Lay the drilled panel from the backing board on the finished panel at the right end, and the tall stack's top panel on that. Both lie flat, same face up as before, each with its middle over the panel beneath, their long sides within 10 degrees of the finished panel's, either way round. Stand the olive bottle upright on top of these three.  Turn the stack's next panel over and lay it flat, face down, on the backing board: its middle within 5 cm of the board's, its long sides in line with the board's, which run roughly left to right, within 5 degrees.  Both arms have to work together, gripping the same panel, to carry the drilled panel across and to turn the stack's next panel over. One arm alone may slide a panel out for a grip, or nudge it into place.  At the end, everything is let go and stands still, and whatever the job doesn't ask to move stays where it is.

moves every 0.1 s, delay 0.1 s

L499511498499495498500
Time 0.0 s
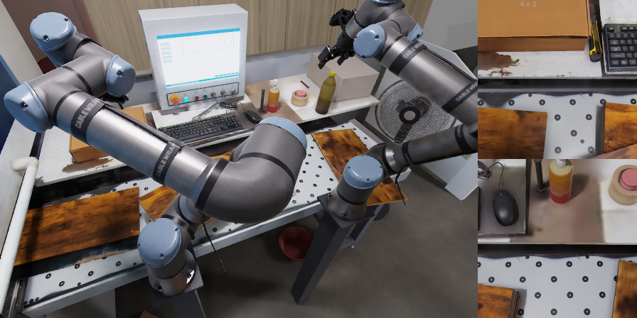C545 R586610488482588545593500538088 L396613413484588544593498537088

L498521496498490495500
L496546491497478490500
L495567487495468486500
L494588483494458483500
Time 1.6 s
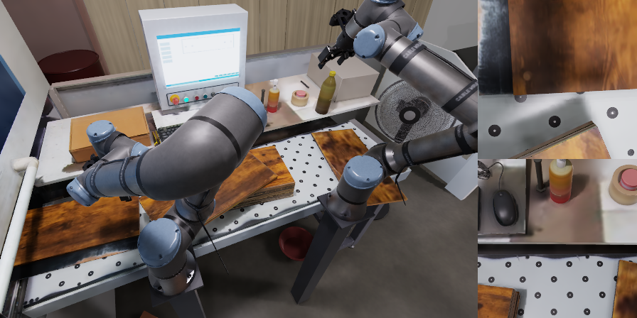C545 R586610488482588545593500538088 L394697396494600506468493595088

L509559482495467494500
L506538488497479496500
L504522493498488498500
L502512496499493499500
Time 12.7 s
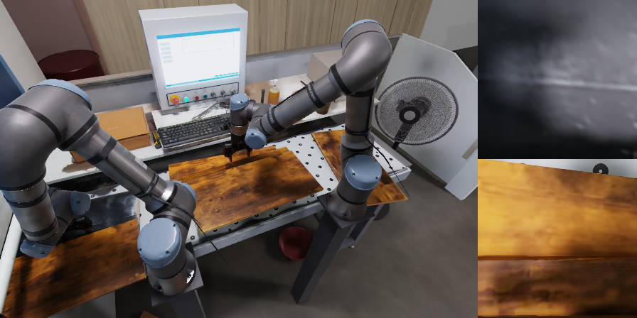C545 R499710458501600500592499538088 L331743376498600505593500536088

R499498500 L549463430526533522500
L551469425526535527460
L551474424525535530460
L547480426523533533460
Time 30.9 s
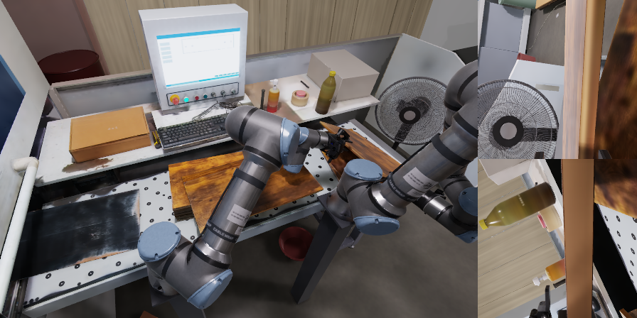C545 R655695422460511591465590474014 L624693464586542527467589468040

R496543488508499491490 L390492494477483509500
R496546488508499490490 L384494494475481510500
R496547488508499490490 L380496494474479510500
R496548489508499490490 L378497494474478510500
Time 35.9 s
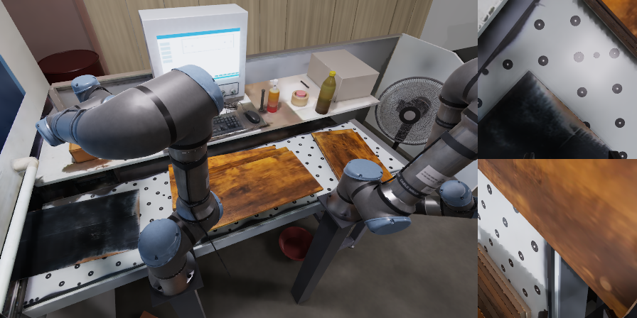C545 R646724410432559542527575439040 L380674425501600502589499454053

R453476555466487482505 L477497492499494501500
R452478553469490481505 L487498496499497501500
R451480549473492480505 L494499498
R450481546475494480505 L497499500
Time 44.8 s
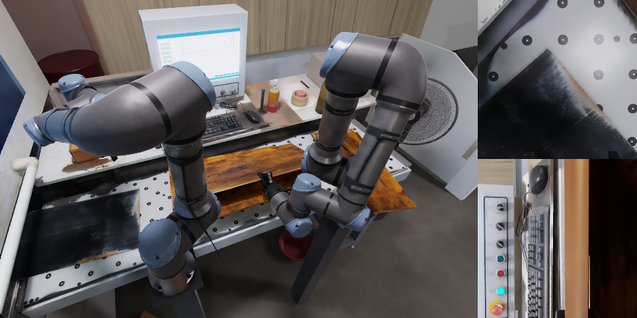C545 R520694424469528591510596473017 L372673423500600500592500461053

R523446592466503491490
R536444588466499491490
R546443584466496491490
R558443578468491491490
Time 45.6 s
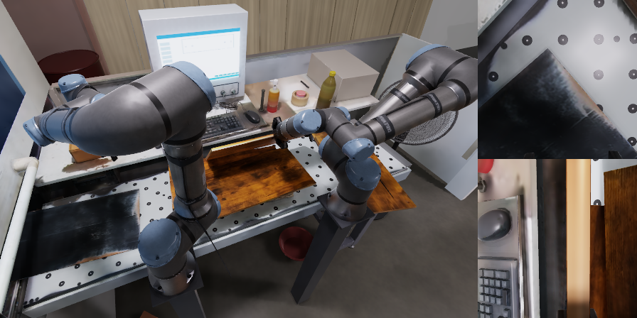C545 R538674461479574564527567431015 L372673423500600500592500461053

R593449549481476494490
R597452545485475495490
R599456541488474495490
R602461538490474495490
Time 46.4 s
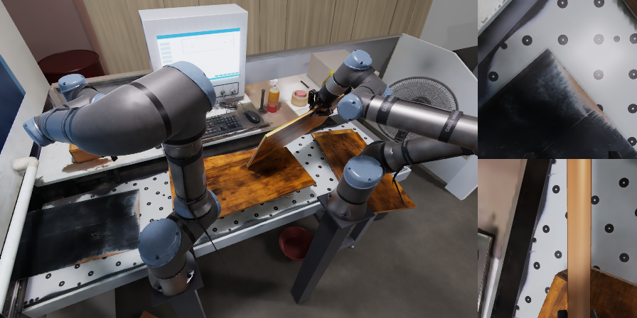C545 R580659479474591533559542431015 L372673423500600500592500461053

R617493532493476500490
R619500529494476502490
R620506527495477503490
R619514524496477505490
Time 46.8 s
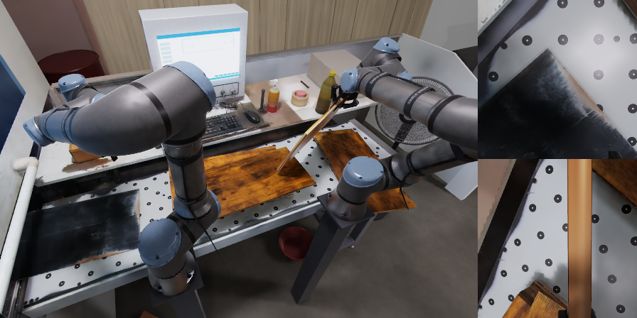C545 R607657486470593520573536441014 L372673423500600500592500461053

R617520522498478506490
R615529519500478508490
R613536516502477510490
R609545511504476514490
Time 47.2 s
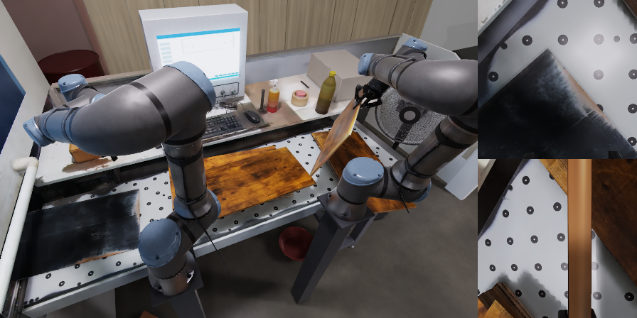C545 R635662491463592511581537455014 L372673423500600500592500461053

R605551507506475517490
R596559500509473526490
R588565494510471533490
R574572487511471542490
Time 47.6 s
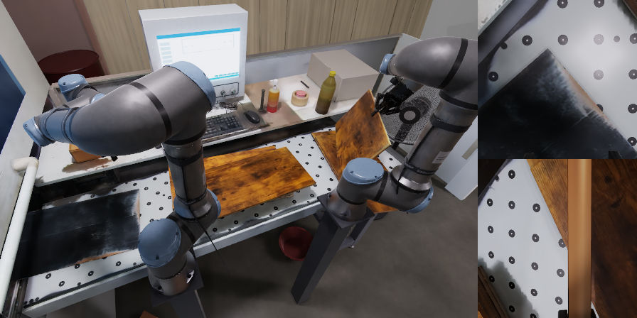C545 R659674493449586504583550474014 L372673423500600500592500461053

R563577481511472548490
R547576480510476547490
R535573481509480544490
R523564486507487532490
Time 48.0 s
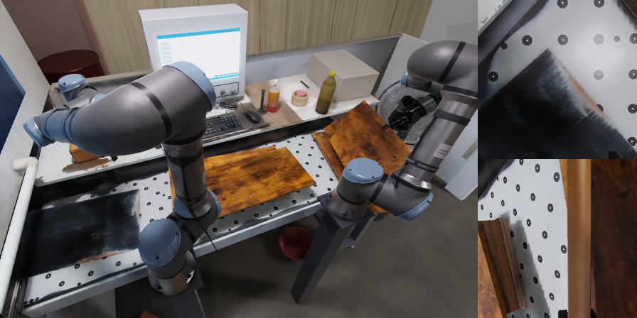C545 R674690490425566494566575495014 L372673423500600500592500461053

R514556490504492522490
R508545494503496513490
R505537497501498507490
R503526499501499504490
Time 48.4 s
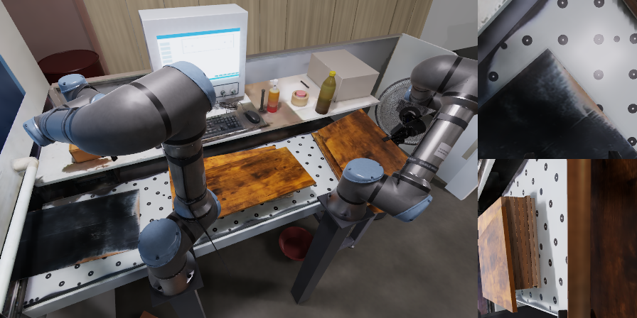C545 R679706486411544487544590505014 L372673423500600500592500461053

R502518500
R501512501
R501507501
R501505501
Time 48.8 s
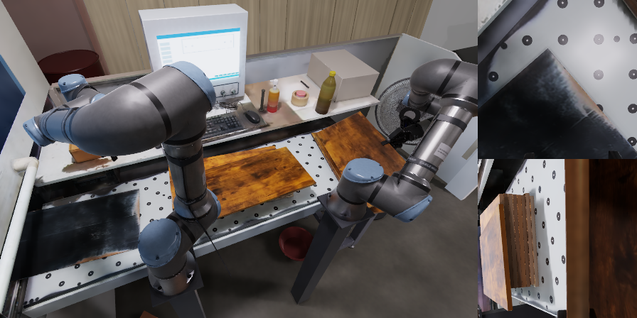C545 R679710486410542487542591506015 L372673423500600500592500461053

R501503502
R501502502
R501501501
R501501501
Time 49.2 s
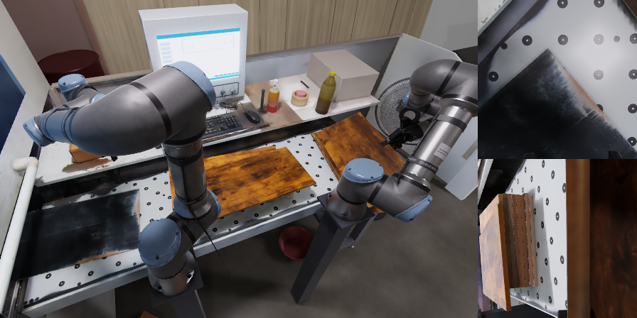C545 R679711486410542487541591506014 L372673423500600500592500461053

hold
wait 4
R500499500500500500527
R500499500500500500527
R501501500500500499527
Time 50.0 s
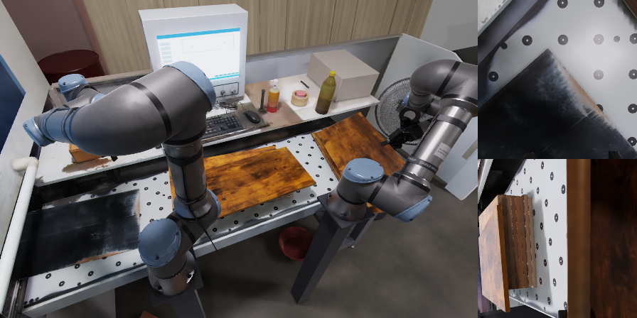C545 R680711486410542487542591506014 L372673423500600500592500461053

R501502500500500499527
R503510500500500497518
R505517500500500495500
R507528500501500493500
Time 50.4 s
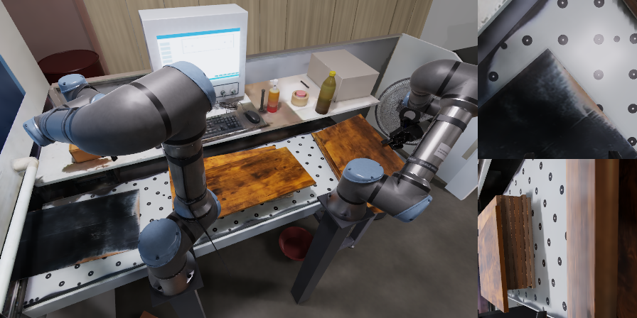C545 R680712486411543487542590506041 L372673423500600500592500461053

R509537501501500491500
R510543501501500489500
R511545501501500488500
R512545501502500487500
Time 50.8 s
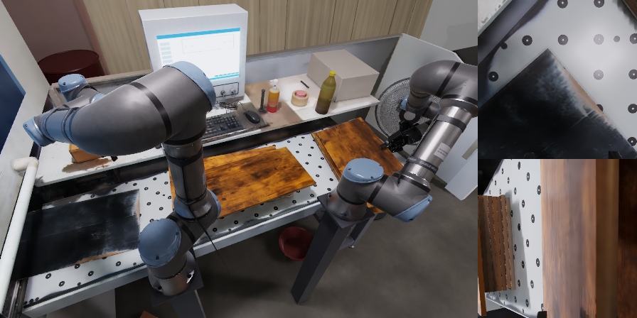C545 R682720486414549488549587507041 L372673423500600500592500461053

R513545501502500486500
R516540502502500486500
R519535502501500487500
R525525503501500491500
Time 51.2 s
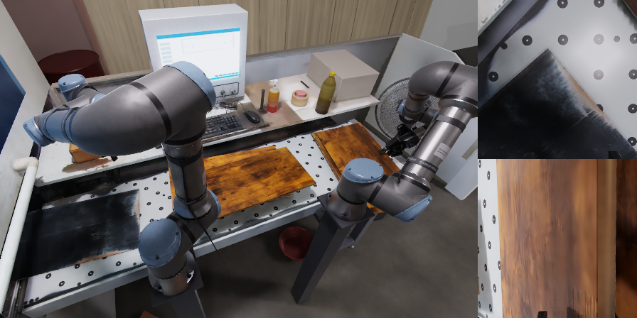C545 R686730487420559489558581508041 L372673423500600500592500461053

R529516503500500494500
R529502503500499497500
R527490504
R505479500499497502500
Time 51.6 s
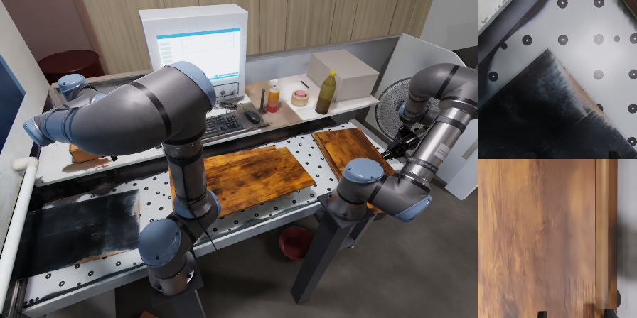C545 R692734488423563489563577509041 L372673423500600500592500461053

R484471496497494505500
R452471490495491509500
R426470486494487512500
R406475481493485515500
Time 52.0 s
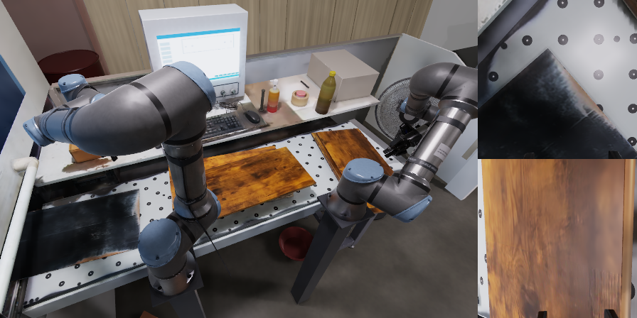C545 R689728487422560485560580509041 L372673423500600500592500461053

R394478478492484517500
R388481476492483518500
R385483475492483518500
R384484473492484518500
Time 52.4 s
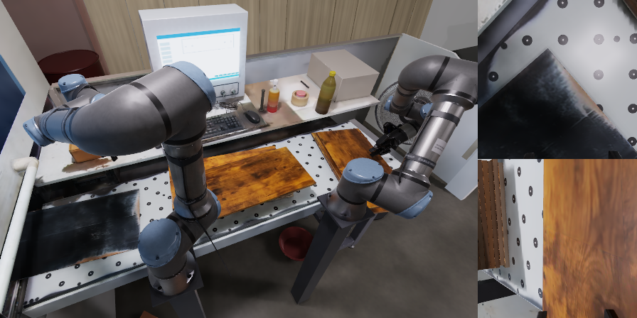C545 R665723482417548471547588511041 L372673423500600500592500461053

R383485472492484518500
R383487471492485518500
R384489470492485519500
R384493468492486519500
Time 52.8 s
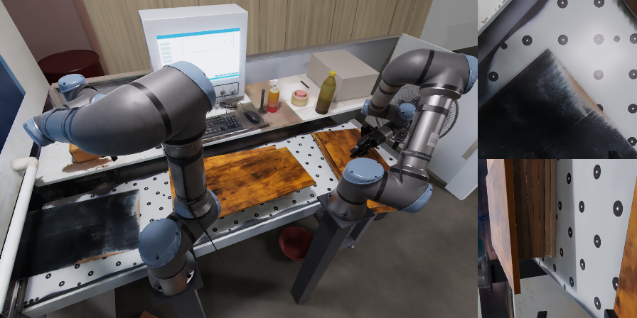C545 R637719476416532457531594510041 L372673423500600500592500461053

R385496467492486519500
R387502466492488519500
R389507464491489518500
R402510467492491516500
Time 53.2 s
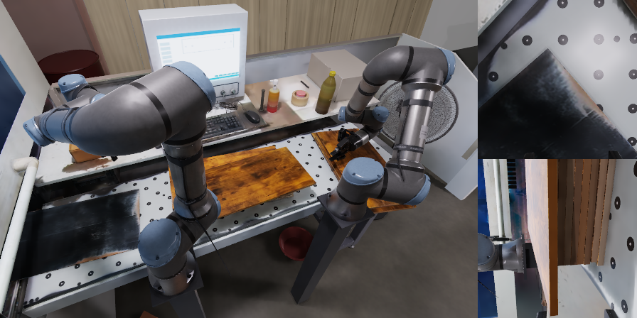C545 R612718470417518447517598507041 L372673423500600500592500461053

R414512470493492514500
R440510478495495510500
R462508485497496506500
R480505490498498504500
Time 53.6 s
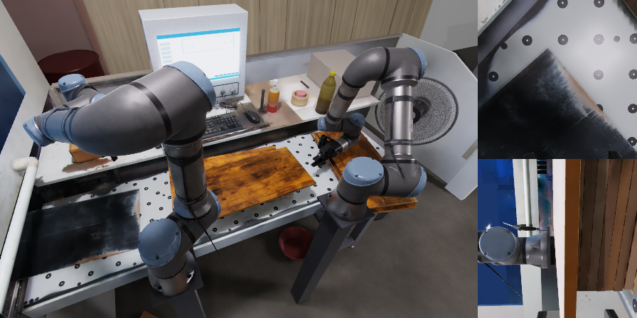C545 R589720463420503440503600501041 L372673423500600500592500461053

R490503494
R496502496
R498501498
hold
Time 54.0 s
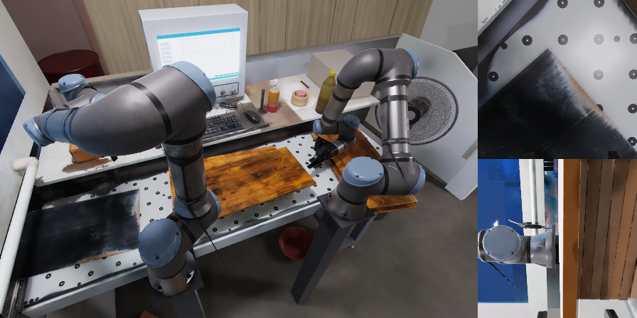C545 R584721461421500439500600500041 L372673423500600500592500461053

hold
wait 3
R496499497
R492498494
R482496487500500499500
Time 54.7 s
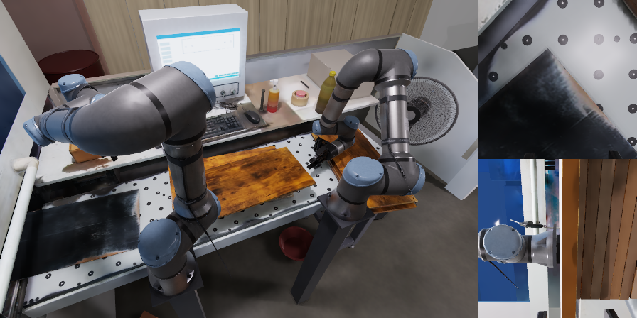C545 R584721460421499439500600500041 L372673423500600500592500461053

R474495482
R469495477
R466495475501500499500
R468497476
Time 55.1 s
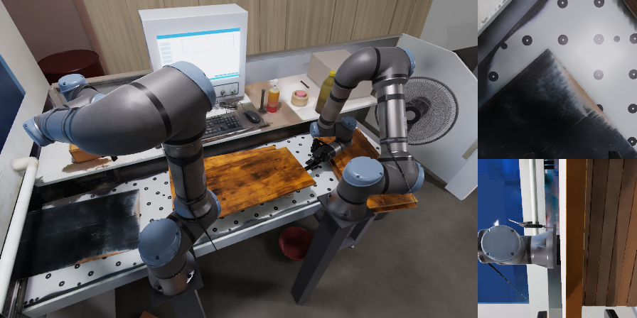C545 R579721456421500439500600499041 L372673423500600500592500461053

R470498478
R477498483501500499460
R482499487501500499460
R489499492500500500460
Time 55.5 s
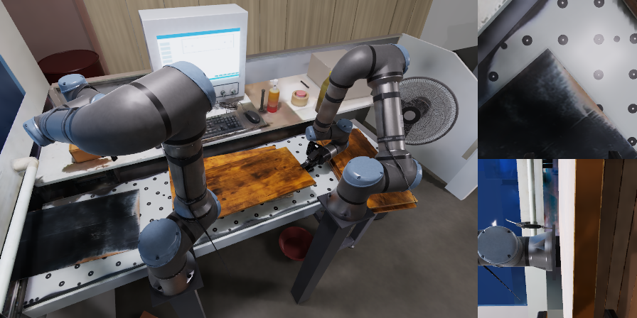C545 R572720451421501439501600500041 L372673423500600500592500461053

R493499496
R496499498500500500473
R498499500500500500487
R499496500501500499487
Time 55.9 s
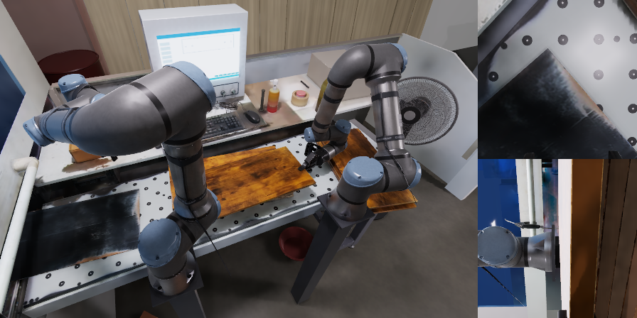C545 R570720449421501439501600500014 L372673423500600500592500461053

R499493500501500499487
R499485500502500497490
R498477500502500496490
R496470498503501494490
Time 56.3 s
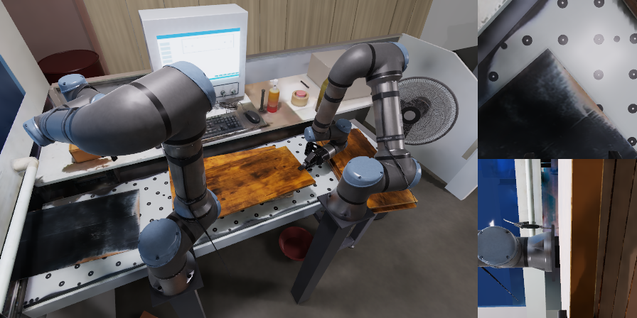C545 R569719449421502439502600501014 L372673423500600500592500461053

R494464495503501493490
R489461490503502492490
R484459485503502492490
R480459481503502492490
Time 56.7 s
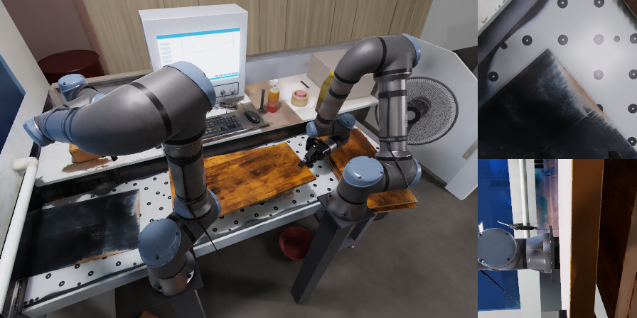C545 R568711448421508439508600503014 L372673423500600500592500461053

R476459477504503492490
R475460476504503492490 L508502503498503497500
R474460475504503492490 L516504507495505494500
R475461477503503492490 L538508517489512487500
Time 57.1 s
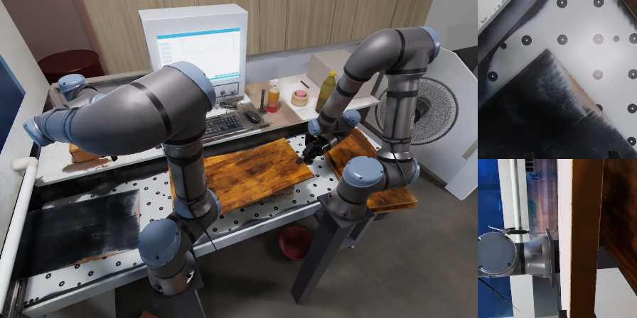C545 R564702444421514441514599505014 L373673423500600499592500461053

R476462478503503492490 L557512525483518481500
R477464480503503493490 L577515533477524476500
R479465482503502493490 L591517539472529472500
R479466484503502494490 L601518542469532470500
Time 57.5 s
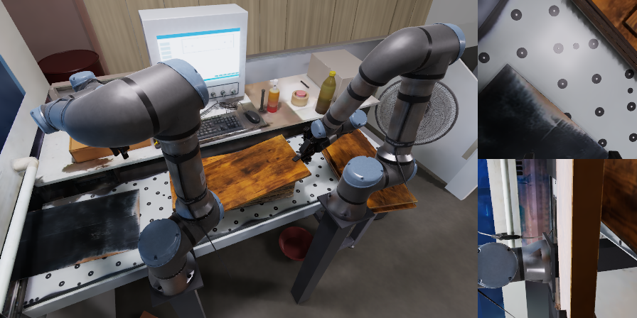C545 R557692438420522444522597507014 L385676428513598486584481450053

R480466484502502494490 L606519543468533469500
R480466485502502494490 L609519542468534468500
R479466485502502494490 L610519542468534468500
R479467485502502493490 L611518541468534469500
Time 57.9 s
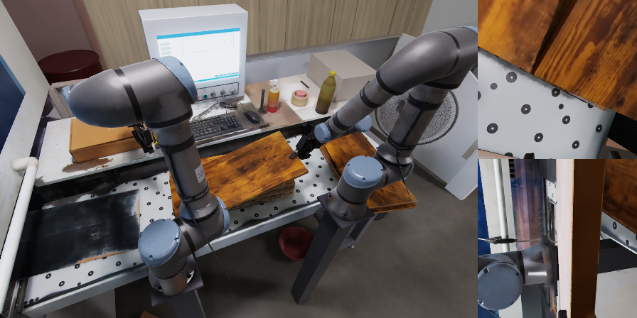C545 R552685434421528445527596509014 L409680439529585456560448439053

R479467485503502493490 L611518540468534469500
R481470486503502494490 L612518539469534470500
R483472487502501495490 L613519537469533470500
R487479490502501497490 L614519534470533470500
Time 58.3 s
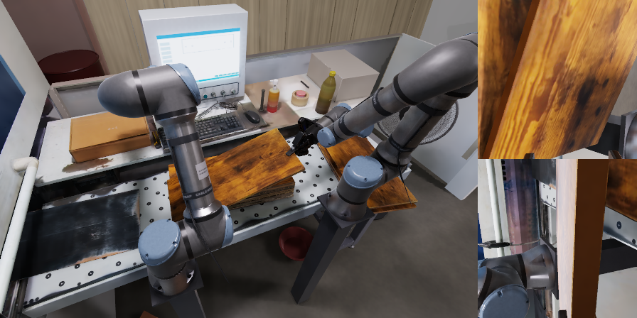C545 R547677430422534447533594510014 L436684449532561428525421444053

R491484493 L614519531470532469500
R494490496 L612517525471531469500
R497494498 L609516520471529470500
R498496499 L593513513475524474500
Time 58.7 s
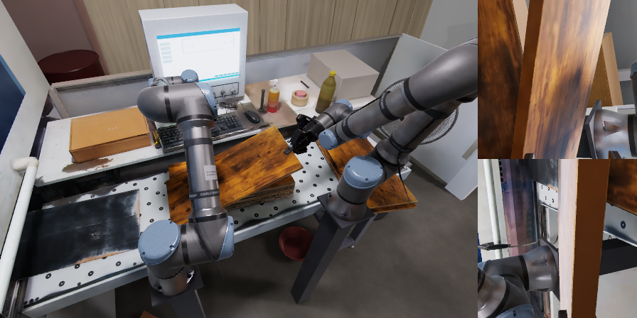C545 R545673428423536448535593511014 L459688456523537410494408461053

R499498499 L578510508479520479500
R499498500 L553507503485513486500
L533505501490508491500
L518503500495504495500
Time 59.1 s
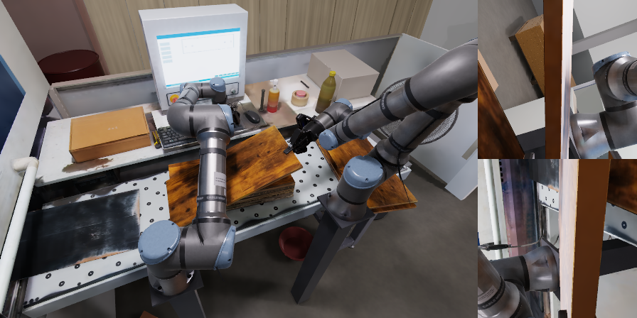C545 R544673428423536448536593511014 L481691460509513401468407484053

L509502500497502497500
L505502500
L503501500
L502501500
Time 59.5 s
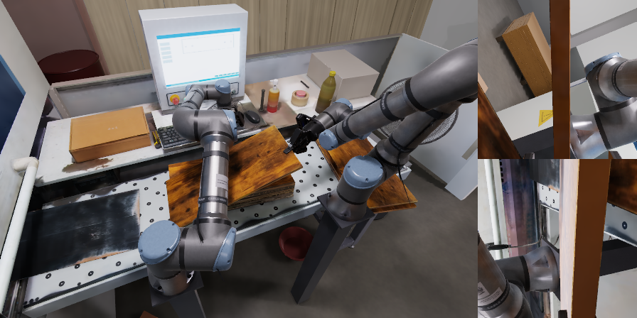C545 R544672428423536448535593512014 L485691460507510401464407489053

hold
hold
hold
hold
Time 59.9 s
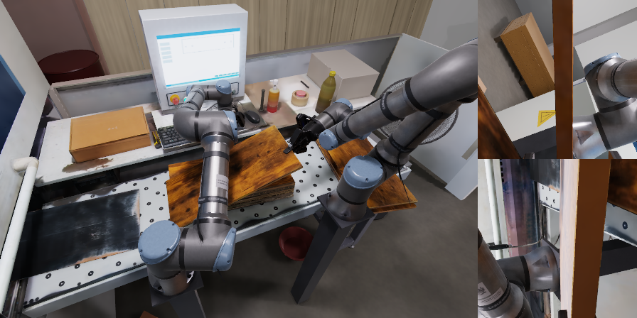C545 R544672428423536448535593512014 L485691460506509401464407489053

hold
L500502495
L500503489499501501500
L501503480
L501503472499502500500
L502503467
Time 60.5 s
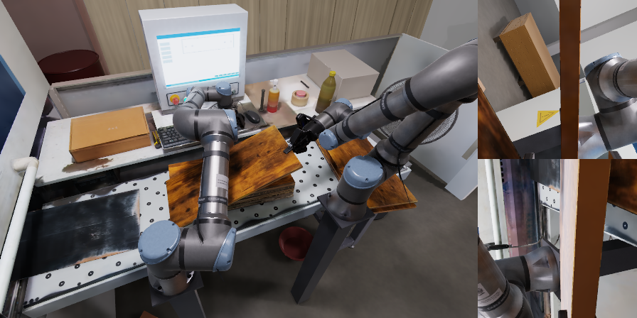C545 R544672428423536448535593512014 L485693457506508401464407490053

L502503465
L501502469500501500460
L501501474500501500460
L500500483500501500460
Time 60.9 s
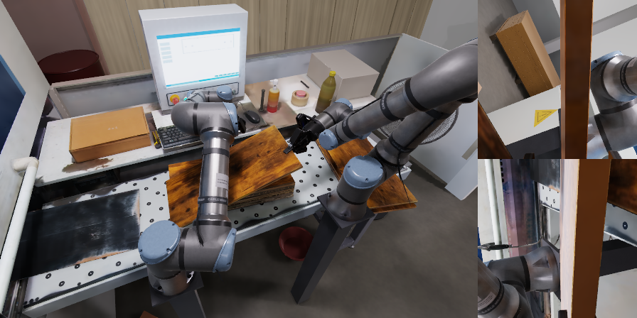C545 R544672428423536448535593512014 L486694450505508400464407491053

L500499489
L500498495500501500460
L500498497500500500471
L500499499501500500486
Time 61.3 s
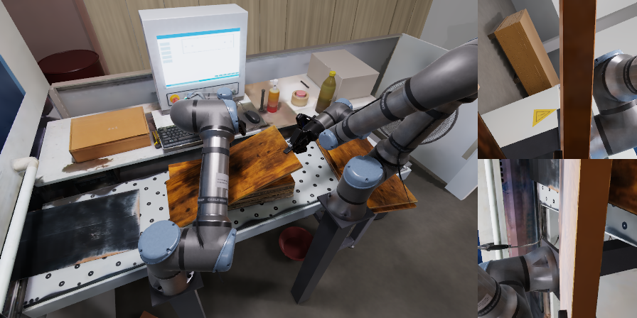C545 R544672428423536448535593512014 L486694446505508400464407491014

L501499499500500500486
L501499500500500500486
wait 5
R500494500 L501493500
R500489500 L501488500
R494479500503498500490 L493474498504498501490
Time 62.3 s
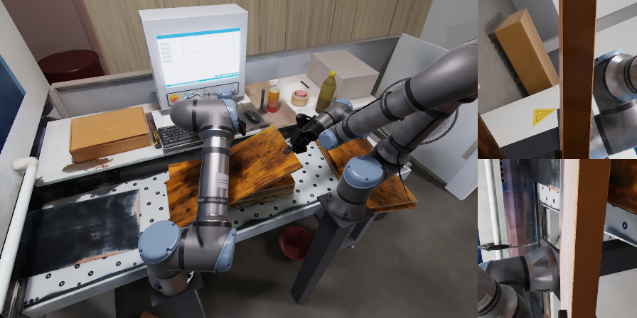C545 R544672428423536448535593512014 L486693446505508400464407491014

R488471500507496501490 L485462497508496501490
R474468501515492502490 L467450493516492503490
R463468501523488504490 L452442489523488505490
R450471501529485506490 L437437483529485507490
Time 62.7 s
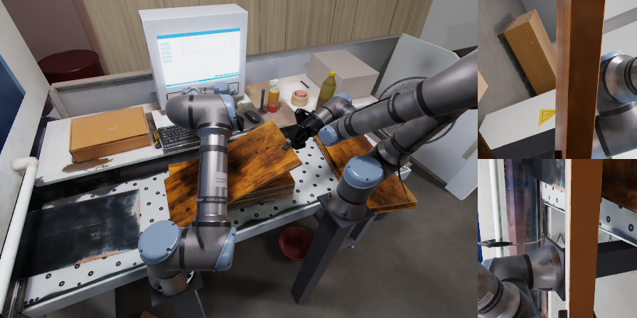C545 R542666428424538447534592518014 L482686446507514401465408484014

R441474501534483509490 L427435479534482509490
R434478500537481510490 L421435473537481510490
R429480500539481512490 L417437469539480511490
R424483500541480513490 L415439465540480512490
